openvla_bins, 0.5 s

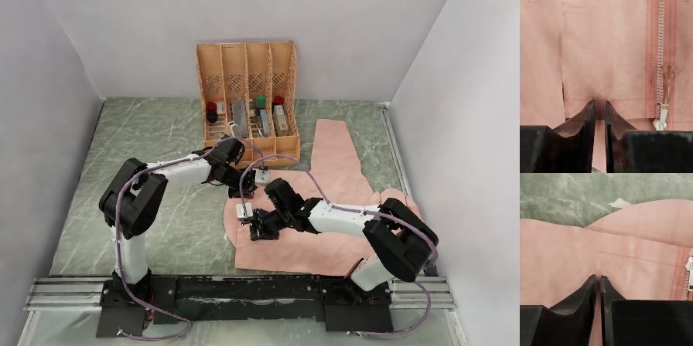R -20 191 947, -78 42 47, -13 -84 53, 5. L -27 70 1017, 70 40 59, -8 86 -50, 7. Camera 947, 3 -52 -86

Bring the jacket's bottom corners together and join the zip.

129 129 129 129 131 128 0 127 128 128 128 127 126 0
